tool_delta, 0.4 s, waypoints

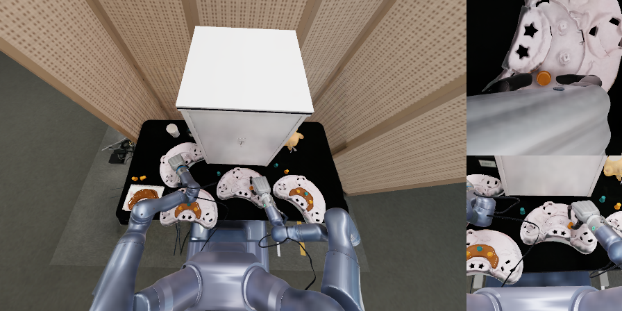R 126 832 134, -34 94 -5, -16 -1 99, 33, tips 5 100 112, -7 129 139, -14 88 86, -30 82 72, -47 87 67. L -302 857 285, 15 98 15, -71 0 71, 62, tips -14 97 127, -7 146 141, 8 84 88, 24 83 75, 41 91 65. Camera 901, 2 93 37, 100 -2 0

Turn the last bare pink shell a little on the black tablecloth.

R372562450486501529507t500500499i500499500 L502501501500500500455t500500500i500500500
